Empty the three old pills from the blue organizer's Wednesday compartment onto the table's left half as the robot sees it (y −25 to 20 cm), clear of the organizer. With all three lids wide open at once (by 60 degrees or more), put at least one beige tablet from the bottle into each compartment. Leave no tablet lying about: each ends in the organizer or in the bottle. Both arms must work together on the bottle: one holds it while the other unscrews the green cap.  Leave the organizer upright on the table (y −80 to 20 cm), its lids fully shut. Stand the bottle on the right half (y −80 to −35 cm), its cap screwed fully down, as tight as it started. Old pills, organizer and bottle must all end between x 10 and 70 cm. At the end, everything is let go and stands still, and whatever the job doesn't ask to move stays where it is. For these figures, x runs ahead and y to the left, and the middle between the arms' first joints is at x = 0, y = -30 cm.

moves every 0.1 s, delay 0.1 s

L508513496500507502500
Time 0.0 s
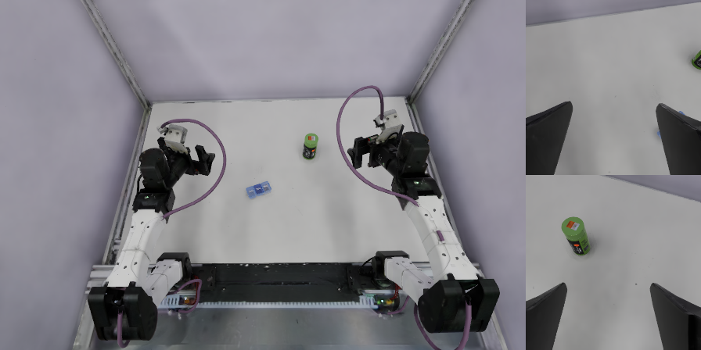C560 R574682384468533589594499534087 L451682383537524590593488465087

L516525492499514504500
L516524492499514503500
L521524492501519504500
L524521492504522505500
L521515493505519504500
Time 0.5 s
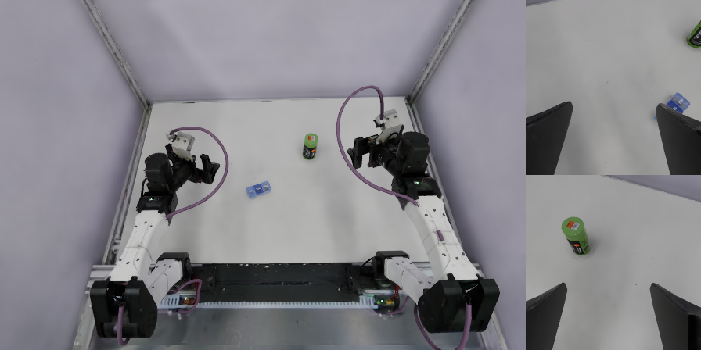C560 R574682384468533589594499534087 L456695379549531582587488453087

L523519491504521504500
L525519491506523504500
L522515493506520504500
L524521491505522504500
L526520490505524504500
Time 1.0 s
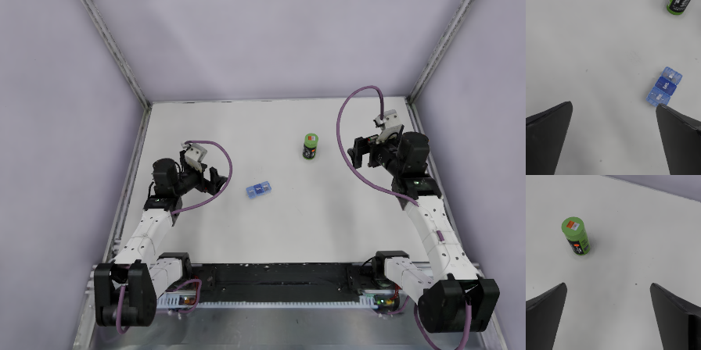C560 R574682384468533589594499534087 L461704376561535571578490438087

L522514493506520503500
L524520490505522503500
L525521489506524504500
L521516491505520503500
L522518489504521503500
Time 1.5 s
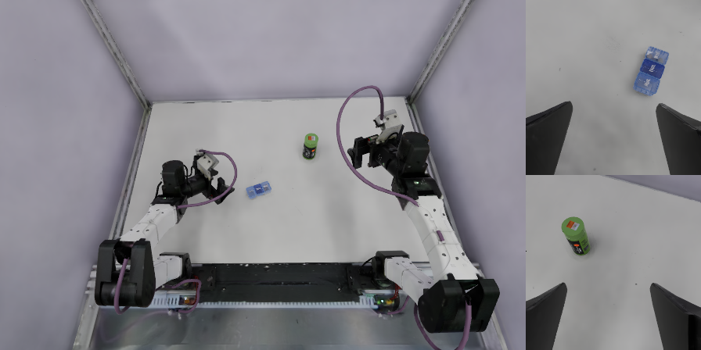C560 R574682384468533589594499534087 L468715373573539556563493423087

L520515490505520502500
L521517490505520502500
L516511492504516500500
L515506493505514500500
L514504494505513499500
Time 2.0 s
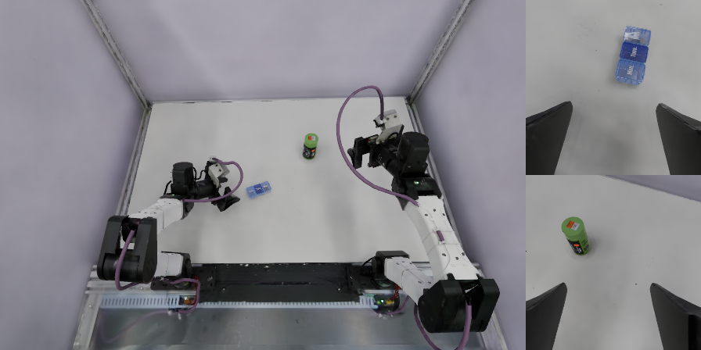C560 R574682384468533589594499534087 L473722370579542544550495414087

L514506494504513499500
L513506494503512499500
L511503495504511499500
L512500496504511499500
L512500497504510498500
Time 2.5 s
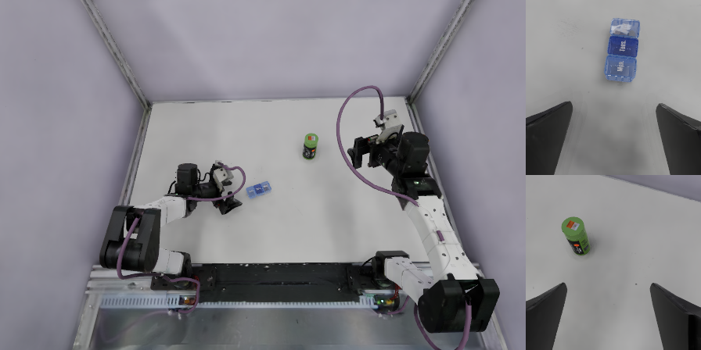C560 R574682384468533589594499534087 L475727368582544537543496410087

L512501497503510498500
L510498499503509498500
L509494500504508497500
L508491501504506497500
L507490502504506497500
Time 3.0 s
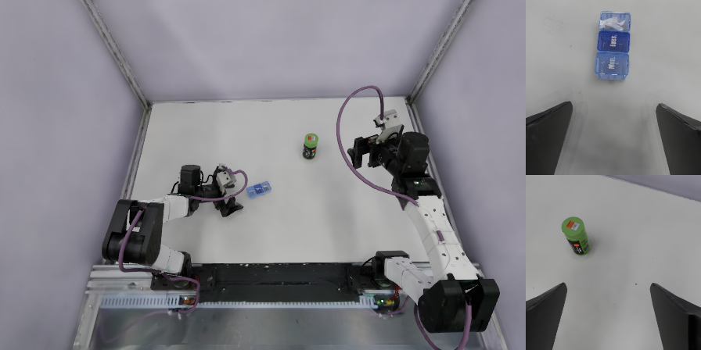C560 R574682384468533589594499534087 L476730367583545533539496408087

L507490502503505497500
L507490502503505497500
L506491502503504497500
L505493502502503497500
L502496501
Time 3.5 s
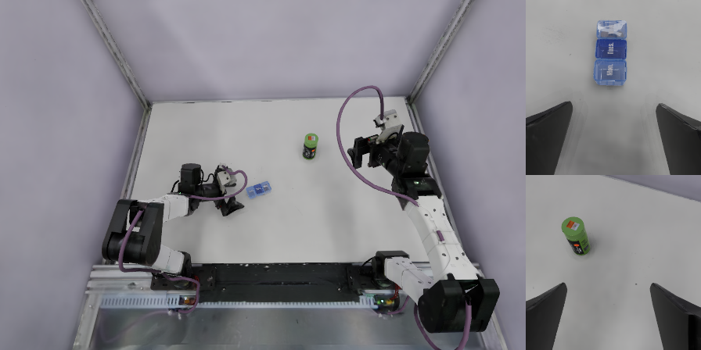C560 R574682384468533589594499534087 L478728367585542531535498406087

L501498501
L500499502
L499500502
L499500502
hold
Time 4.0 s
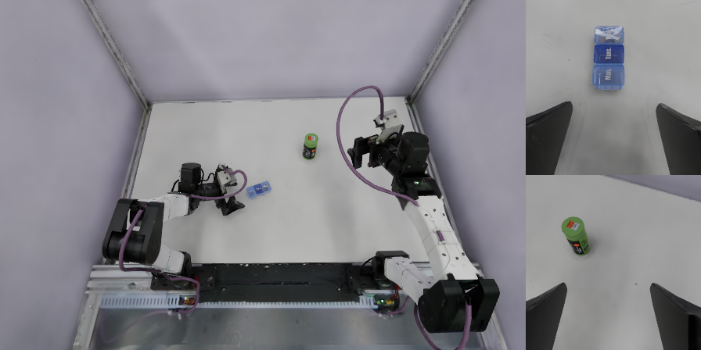C560 R574682384468533589594499534087 L478727367586541530534498406087

hold
L507505506
L514509510
L515510511500498501500
L514509513500496501500
L510506515501495501500
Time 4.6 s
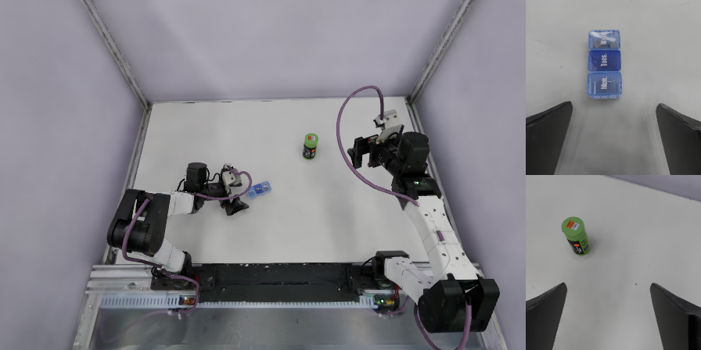C560 R574682384468533589594499534087 L484730368587541527531497405087

L509506515501495501500
L506505513501495501500
L505504511501495501500
L504504510501495501500
L505505509500495501500
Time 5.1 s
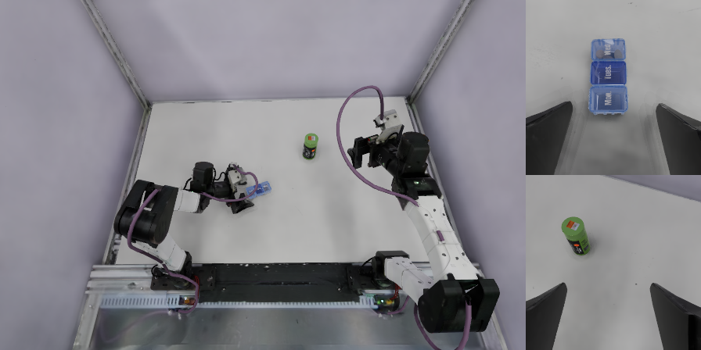C560 R574682384468533589594499534087 L487732371587540528532498405087

L505506508500495502500
L504505508500496502500
L502503508500496501500
L499502508500496501500
L498501506500496501500
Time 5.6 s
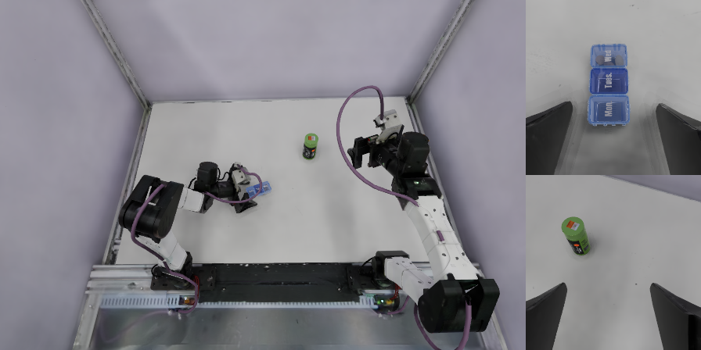C560 R574682384468533589594499534087 L489734372587540528532498405087

L498501505500496501500
L498501505500496501500
L497501504499496502500
L498502503499496502500
L498502501499497501500
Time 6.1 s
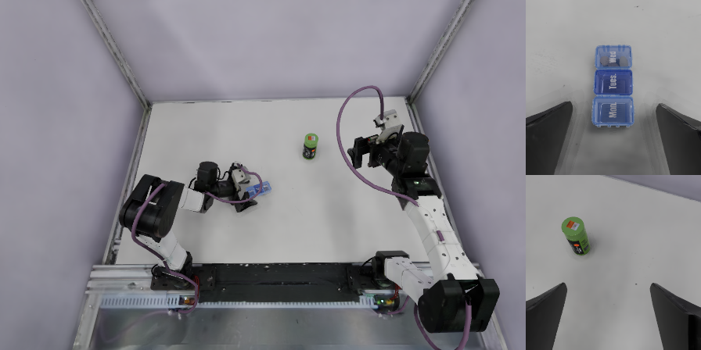C560 R574682384468533589594499534087 L488734373586541531534499406087

hold
hold
hold
hold
hold
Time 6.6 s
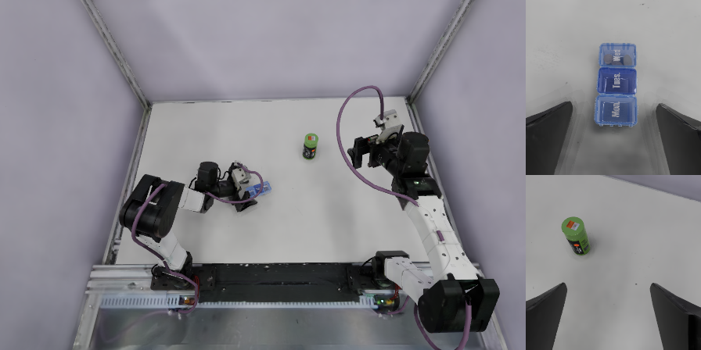C560 R574682384468533589594499534087 L488734373585542532536498407087

R489507496501492501500 L500500499500501500460
R478515493501485502500 L500500499500501500460
R467521489503478504500 L500500498500501500460
R460517489505473505500 L500500499500501500460
R458512490508471505500 L500500498500501500460
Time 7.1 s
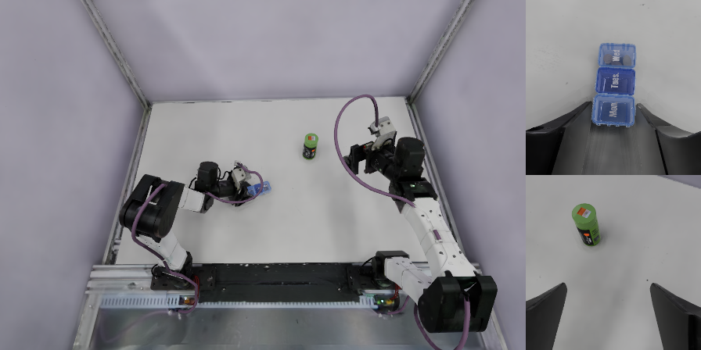C560 R569691381457536583589503545087 L488734373585542532536498407041

R456508490509470505500 L500500498500501500460
R454508489510469506500 L500500498500501500460
R454509488510469506500 L500500498500501500460
R456508488510469506500 L503486494500505500490
R457507487510470506500 L506471491500509500490
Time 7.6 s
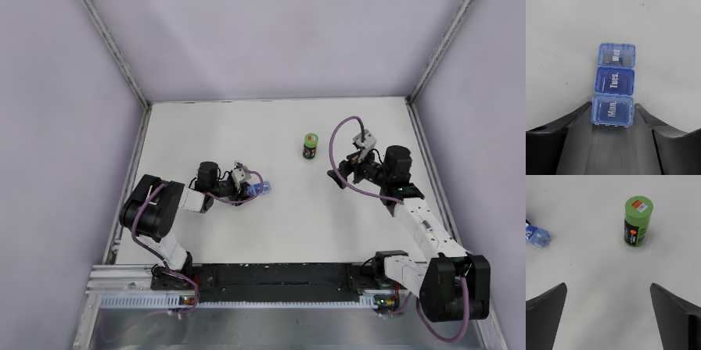C560 R555701377431530565570508571087 L488734373585542532536498407041

R468499490510477505500 L506470491500509500490
R467501489510476506500 L510468490501514499490
R466503488509475506500 L512478482499518499490
R461510486508472506500 L515488473497524500490
R459514483508470506500 L517489469498528500490
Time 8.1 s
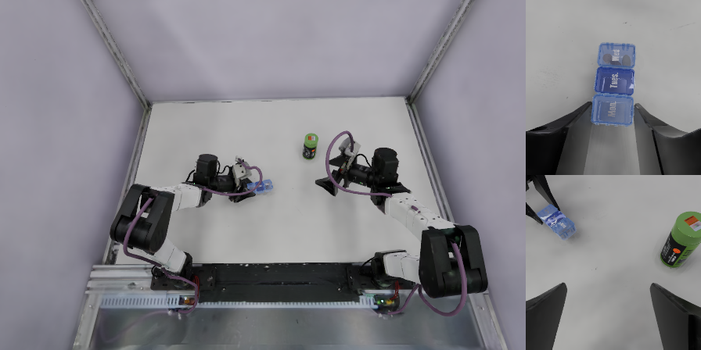C560 R543707374414524545548508587087 L491725370589542519522499402041

R460512483509470507500 L514490476499522499490
R461510483510470508500 L508494482499515499490
R461509483510471508500 L503500487497508499490
R461506485511472509500 L502501491497505499490
R460503489511475510500 L503499495498504499490
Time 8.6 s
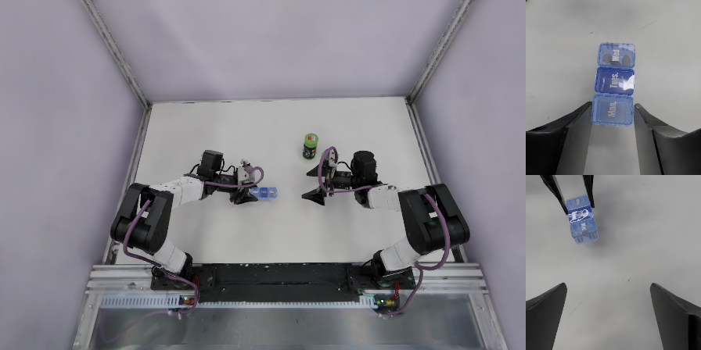C560 R529719368403519516518511598087 L493723365590543504505499400041

R460499495512479511500 L503498497499503498490
R470491500511485510500 L503498498499502499490
R473488502510490509500 L502499499
R476485504509493509500
R475488505507494508500
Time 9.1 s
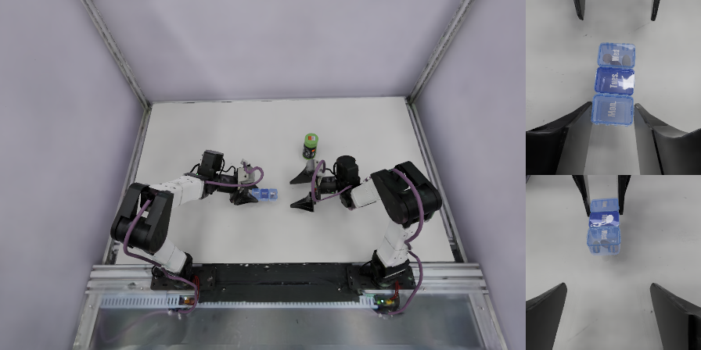C560 R519724365401511501502505600087 L494722364591542502503498400041

R478491504505495507500
R482489506504497506500
R484488507505499505500
R485488508504499504500
R485490507504499503500
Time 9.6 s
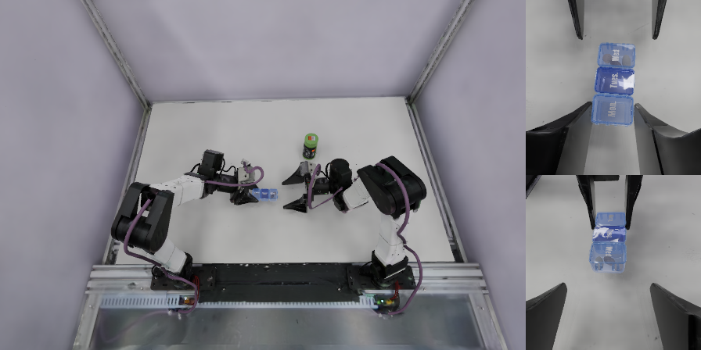C560 R513724364400507497497503600087 L494723364591542501502498400041

R485492508503500503500
R486494508502500503500
R487494507
R490493508
R493490508503500502500
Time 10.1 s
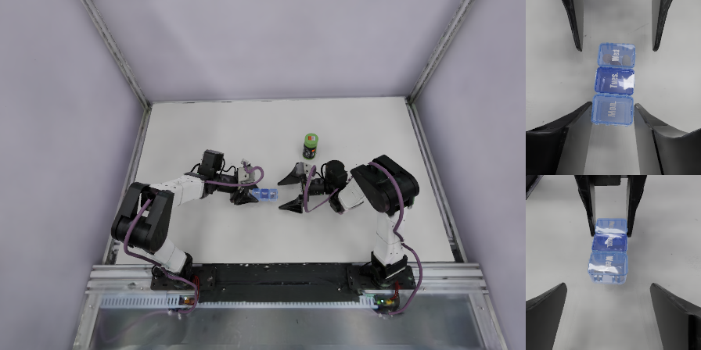C560 R510725364400506497497503600087 L494723364591542501502498400041

R494490508503500502500
R495491507
R495491506
R495493505
R497495502
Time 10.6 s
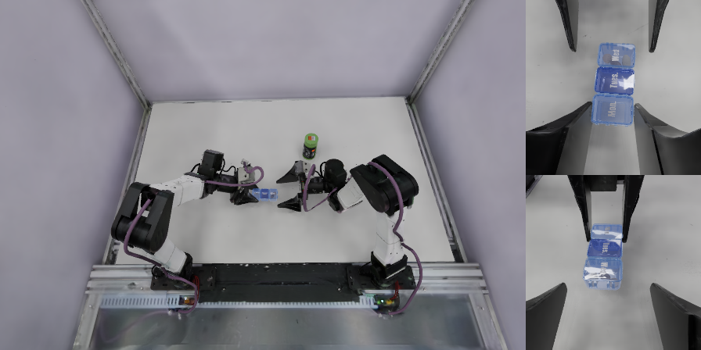C560 R509723366400505497497501600087 L494723364591542501502498400041

R498497501
hold
hold
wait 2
R493502506492503500500
R486505512484505501500
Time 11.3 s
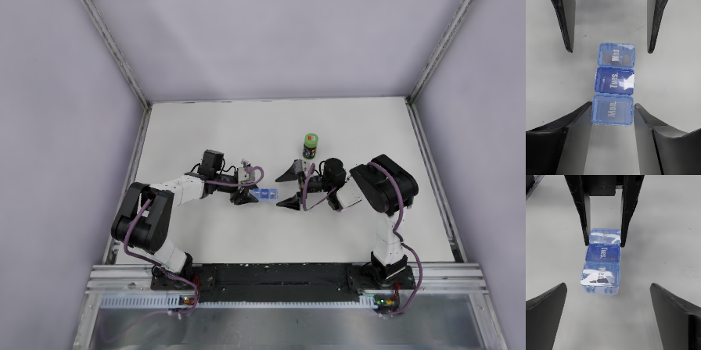C560 R508723366400504497497502600087 L494723364591542501502498400041

R481510513477506500500
R482516511472506499500
R493514509477504498500
R502509510483502498500
R506498510491501499500
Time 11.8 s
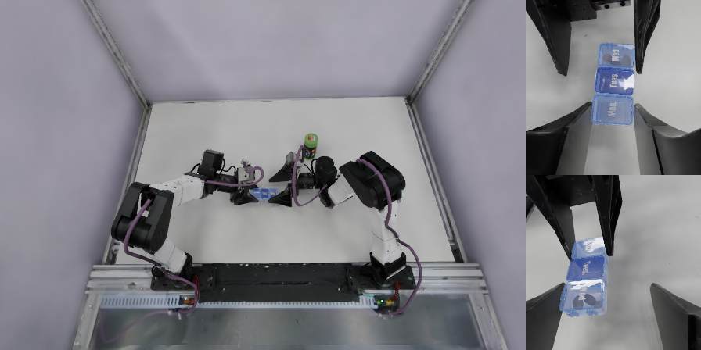C560 R502725369400504500501525597087 L494723364591542502503498400041

R505490509496501500500
R507489509
R507486510
R507483511
R507482511
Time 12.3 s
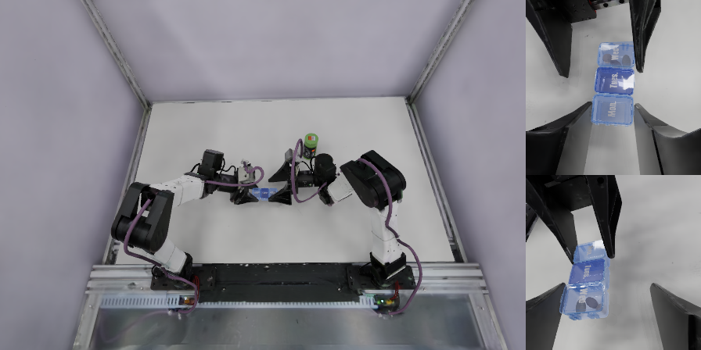C560 R502723370400504499500529596087 L494723364591542502503499400041

R507481513502502500500
R506480514503503500500
R503489499502504500500
R501498483502505500500
R498515475500506499500
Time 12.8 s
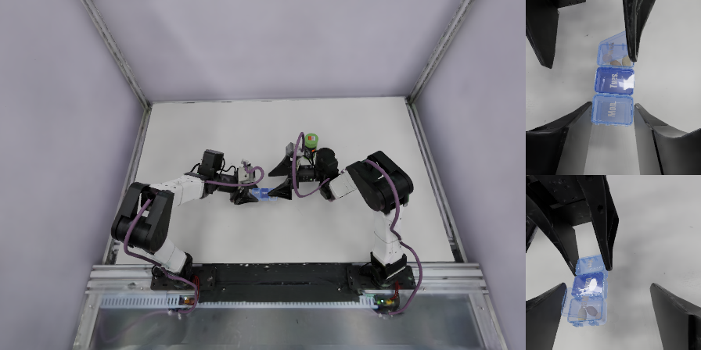C560 R502718372400503502502527596087 L494723364591542502503499400041

R495528473498507498500
R490526485499506499500
R488526496498506499500
R492519503498504499500
R494509508498502499500
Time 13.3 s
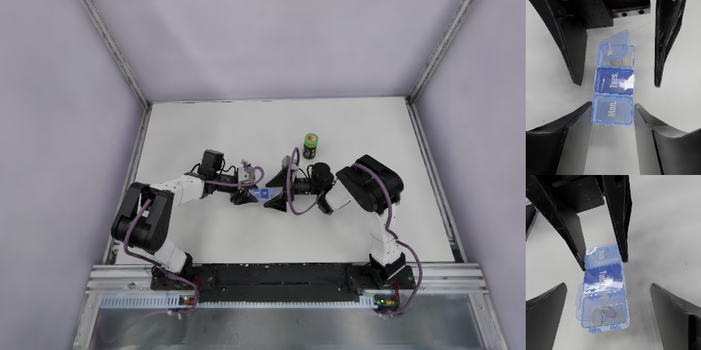C560 R498727364400505505507530595087 L494723364591542502503498400041

R499501515
R504499519
R508505517
R509508514497500497500
R507501511498499498500
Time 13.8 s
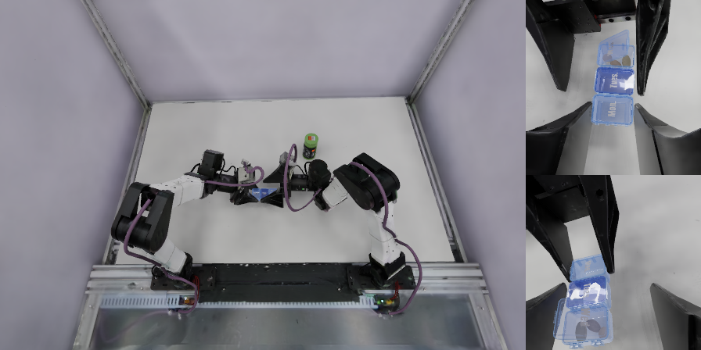C560 R497725370400503505506528596087 L494723364591542502503498400041

R506493508499499499500
R506490508
R507487509
R507484510
R506483511
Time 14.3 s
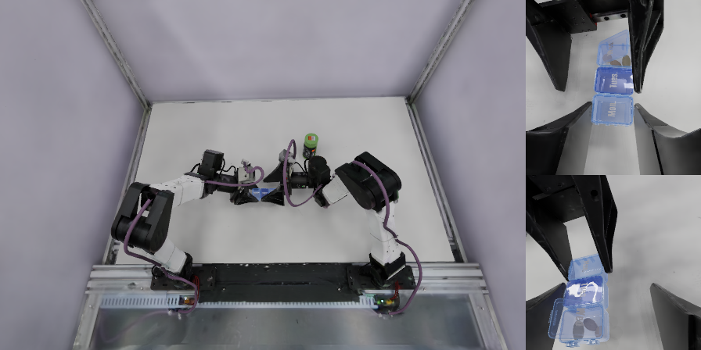C560 R497724370400505503505530595087 L494723364591542502503498400041

R506482512503500500500
R505481512505498499500
R506480516509497499500
R506480519513498499500
R507483525516499499500
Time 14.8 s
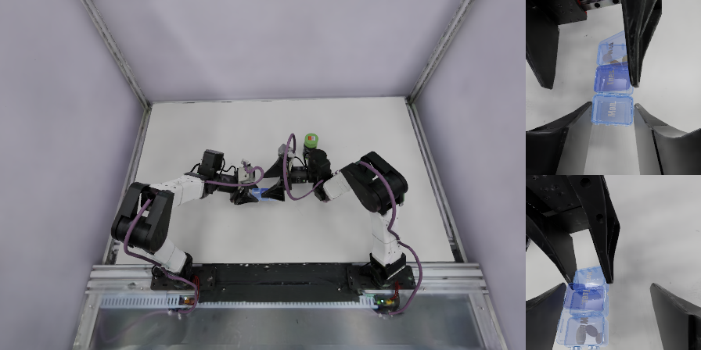C560 R496718372400504499500526597087 L494723364591542502503498400041

R508486528518501499500
R507491530518502499500
R506495529517502499500
R511499507514502499500
R517504487510501499500
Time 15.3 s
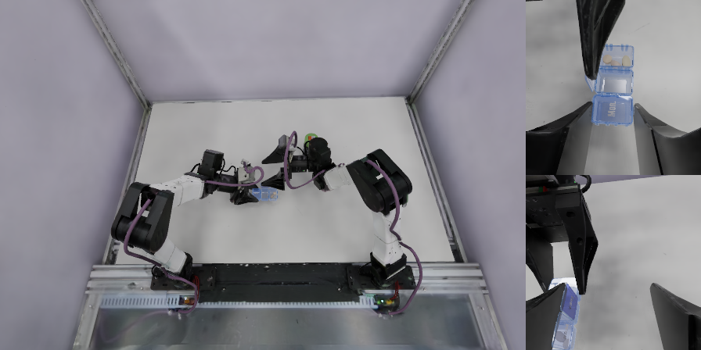C560 R496712381400503500501506600087 L494723364591542501502498400040

R523509468506501498500
R525505462505501499500
R520498470506501501500
R512499475506501501500
R506504478505501501500
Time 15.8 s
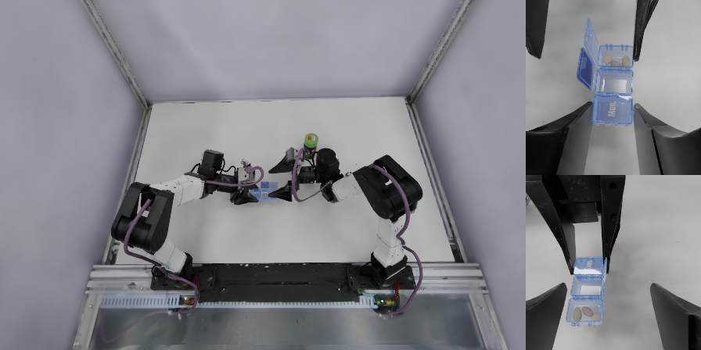C560 R503715370400505501501504600087 L494723364591542501502498400040

R504507478503501500500
R503505481503501500500
R503505487503501501500
R504506493503501501500
R504508495503501500500
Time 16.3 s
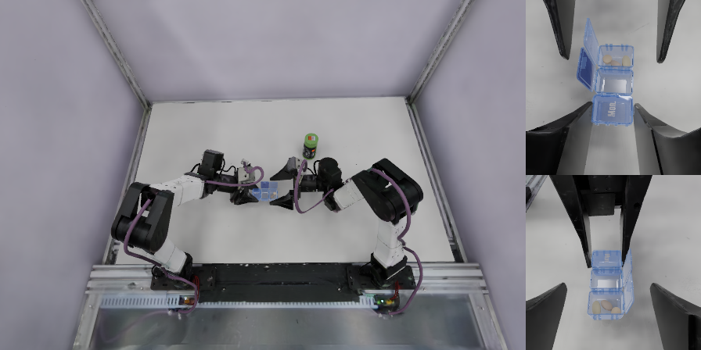C560 R503717365400504501502502600087 L494723364591542501502498400040

R504512495
R504518493499501498483
R504521493499500498483
R504521492499500498488
R504517493
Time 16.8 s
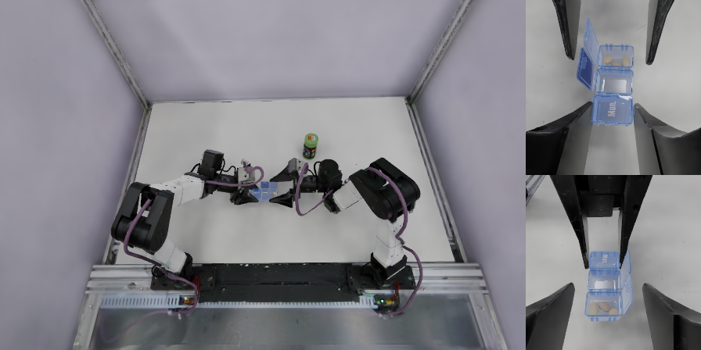C560 R503719365400503502502500600071 L494723364591542501502498400040

R505513493
R504510493
R505511493
R505512493
R505512493
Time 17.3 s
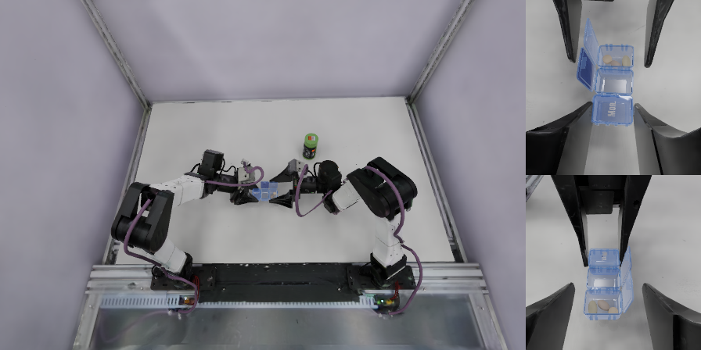C560 R503720365400503502502500600071 L494723364591542501502498400040

R504510494
R502506497
R501502499
hold
hold
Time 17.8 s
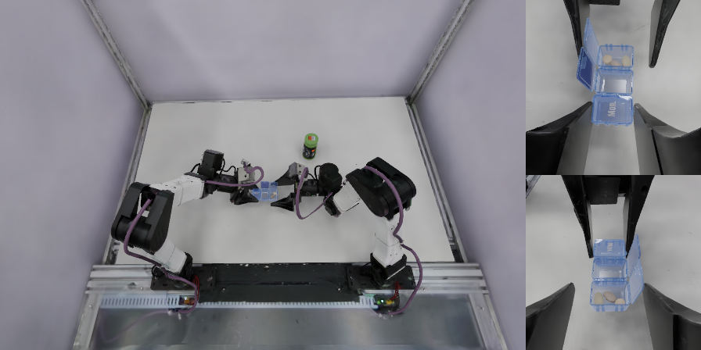C560 R504722364400504502502500600071 L494723364591542501502498400040

R500500500499500500460
R500500500499500500460
R500500500499500500460
R500500499499500500460
R500500499499500500460
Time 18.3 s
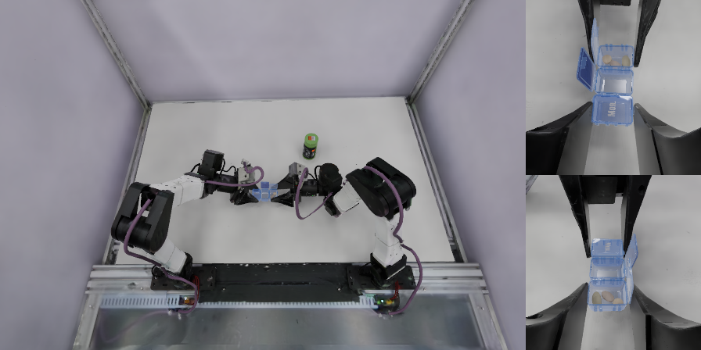C560 R504722364400505503503500600041 L494723364591542501502498400040

R500500499499500500460
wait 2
L500500501500500500540
L500500501500500500540
L500500501500500500540
L500500501500500500511
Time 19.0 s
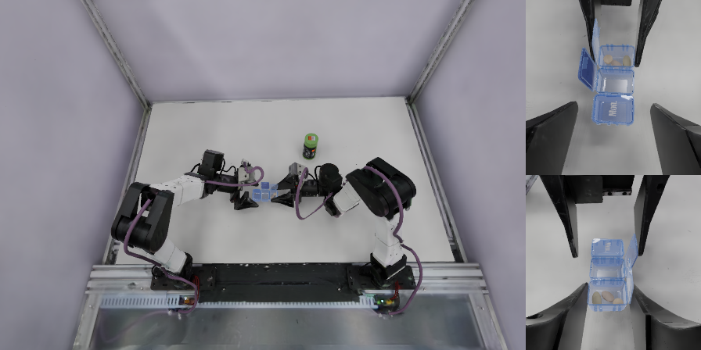C560 R504722364400505503503501600041 L494723364591542501502498400080

L500500501500500500507
hold
hold
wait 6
L501501502496500495500
L501503502492501491500
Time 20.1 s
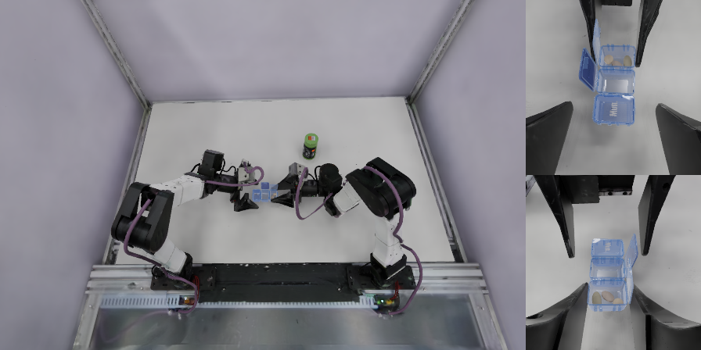C560 R504722364400505503503501600041 L494723364591542501502498400086

L503503502489501486500
L502500503488501483500
L504495504487501485500
L505495502486501489500
L505496502485501493500
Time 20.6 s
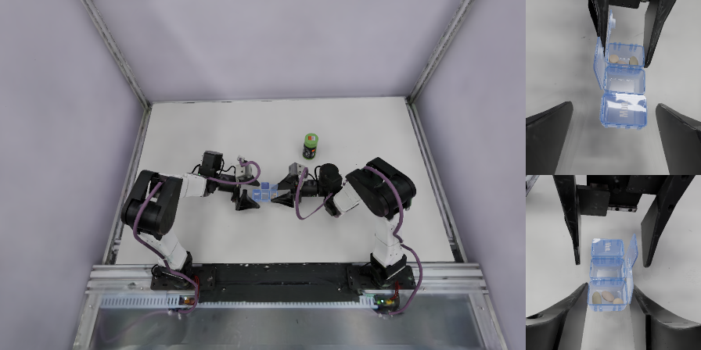C560 R504722364400505503503501600041 L496727365595530495501480402086

L505494505487501494500
L503493505491501495500
L501494500494501496500
L499494498496501497500
L499494498497500497500
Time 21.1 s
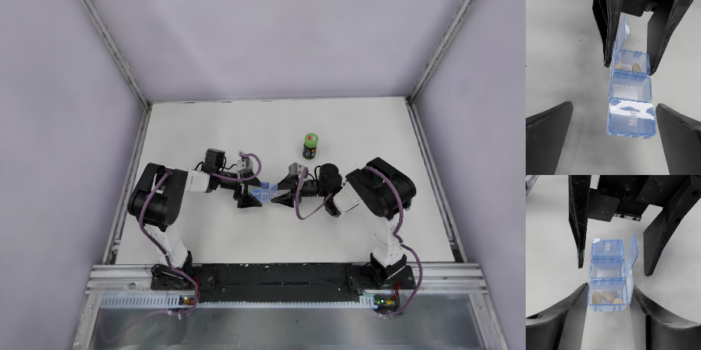C560 R504722364400505503503501600041 L497727366596527493501473404086

L499494499497500497500
L499495499498500498500
L499495499
L498497500
L499497500
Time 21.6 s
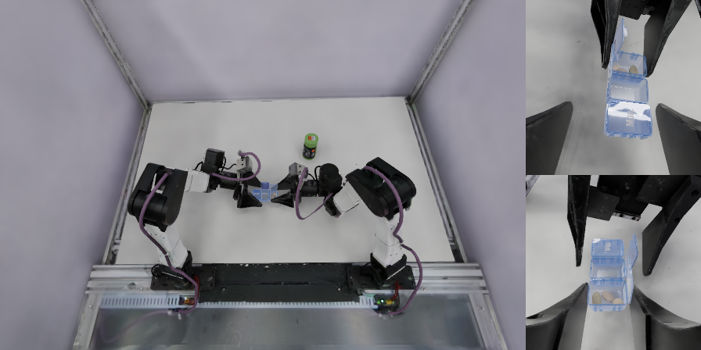C560 R504722364400505503503501600041 L497726366596526492500470404086

L499498500
hold
hold
L498499503497504500500
L496500505494507500500
L497499513497506500500
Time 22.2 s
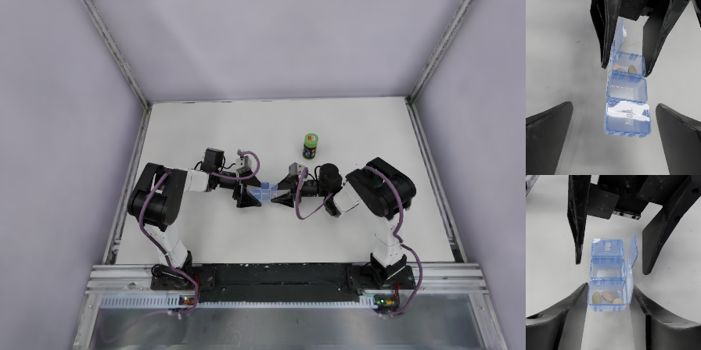C560 R504722364400505503503501600041 L497724368596525490498470405086

L498504512499504500500
R500500497 L497502506501502501500
R500500497 L497495507504500501500
R500500497 L497491508504500501500
R500500497 L498489509505499500500
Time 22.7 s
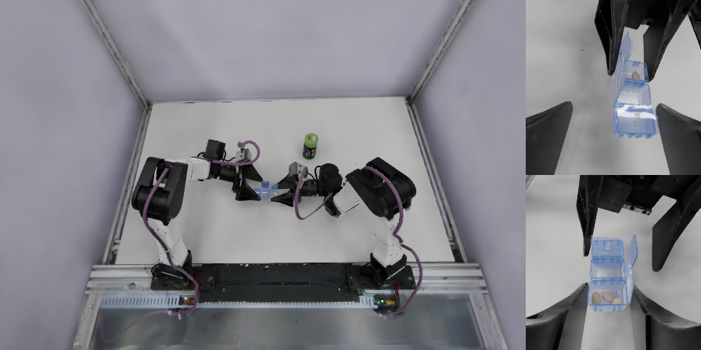C560 R504722365400505505505501600041 L497723370596523486494468406087

R500500497 L498487510505499500500
R500500497 L498485511506499500500
R500500497 L498483514508499501500
R500500497 L498482517511499501500
R500500498 L498482523517498502500
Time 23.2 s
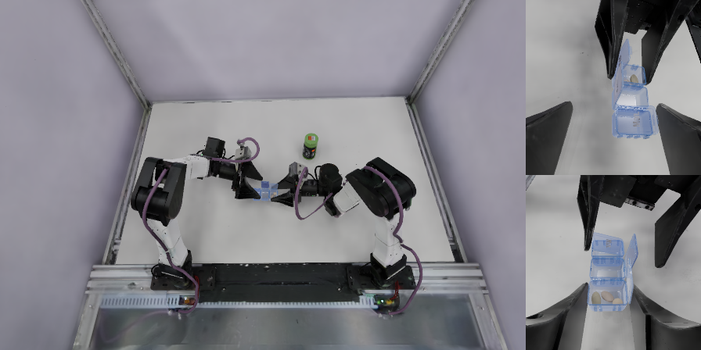C560 R504722365400505504505501600041 L497720371596523485493467406087

R500500498 L498483529523497502500
R500500498 L498484531526497502500
L498485534529497503500
L498488534528497503500
R500500502 L498490531526497503500
